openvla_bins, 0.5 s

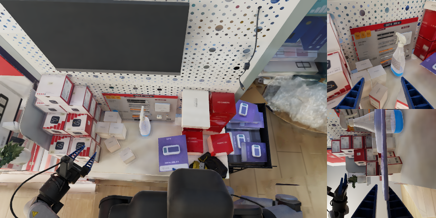R 59 324 1031, -85 -43 31, 8 47 88, 13. L -336 191 878, 46 -67 59, 88 43 -20, 59. Camera 1200, 0 -41 -91

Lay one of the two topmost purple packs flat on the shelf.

84 132 144 116 144 97 0 128 128 128 128 128 128 152
